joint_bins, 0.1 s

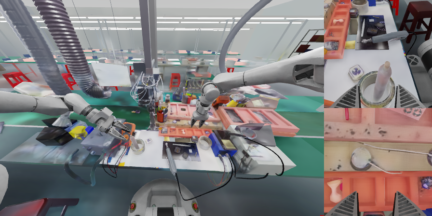R joints 62 -44 -137 -92 159 -35 -45, 542 -251 104, 14 -4 -99, -7 -100 3, 54. L joints -62 68 154 -78 -58 -32 -67, 416 253 156, -12 -72 -68, -99 13 3, 54. Base. Camera 51 25 655, 80 -1 -61, 0 -100 1

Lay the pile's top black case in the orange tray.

131 119 124 113 127 131 126 115 128 128 128 128 128 128 128 117 128 128 128
